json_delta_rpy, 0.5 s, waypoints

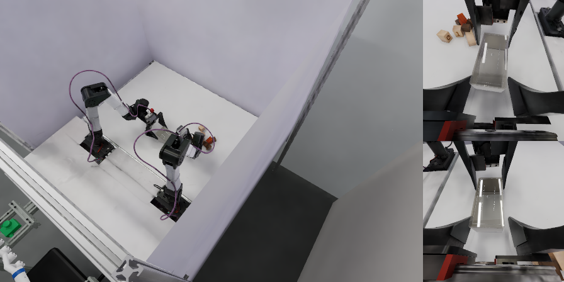R 272 -87 56, 2 97 -24, 100 -3 -3, 90. L 272 30 53, 5 -96 -28, -100 -6 3, 90. Camera -210 -711 1301, 42 31 -85, 59 -81 0

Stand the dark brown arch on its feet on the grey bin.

{"right": {"position": {"x": 7.1, "y": -51.7, "z": 57.6}, "rotation": {"roll": -4.7, "pitch": 2.3, "yaw": -12.9}, "grip": 1.00}, "left": {"position": {"x": -25.9, "y": 44.5, "z": 69.4}, "rotation": {"roll": -1.0, "pitch": -0.4, "yaw": 12.6}, "grip": 1.00}}
